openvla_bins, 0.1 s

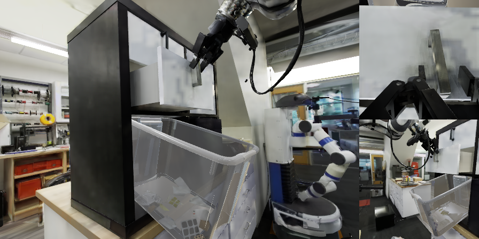R 60 -182 554, -54 74 40, -59 0 -81, 48. Camera 337, -5 -100 4

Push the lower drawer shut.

124 128 131 128 128 128 138
